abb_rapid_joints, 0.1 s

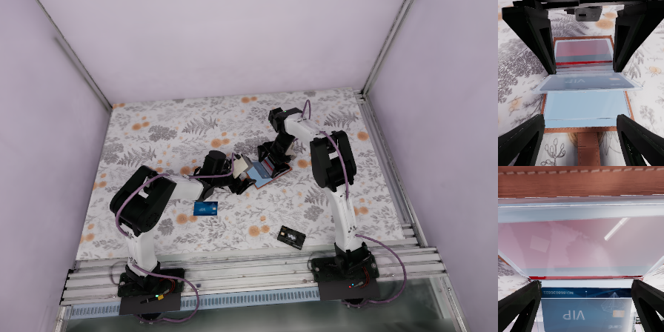R joints 19 134 106 -68 -27 79, 377 -98 21, -24 39 -89, -88 -46 3, 84. L joints -35 114 51 26 24 17, 348 -22 32, 36 -75 -55, -90 -44 1, 70. Camera -119 -12 912, 50 -1 -87, -7 -100 -2
T_ROB_R: MoveAbsJ [19.2,134.5,106.2,-68.2,-26.7,79.4], vmax, fine, tool0;
T_ROB_R: g_MoveTo 84.0;
T_ROB_L: MoveAbsJ [-35.3,113.9,50.8,25.9,23.8,16.8], vmax, fine, tool0;
T_ROB_L: g_MoveTo 70.2;

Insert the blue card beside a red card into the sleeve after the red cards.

T_ROB_R: MoveAbsJ [19.0,133.6,105.8,-66.9,-26.8,79.8], vmax, fine, tool0;
T_ROB_R: g_MoveTo 69.7;
T_ROB_L: MoveAbsJ [-35.3,114.2,50.7,25.8,23.9,16.8], vmax, fine, tool0;
T_ROB_L: g_MoveTo 69.9;
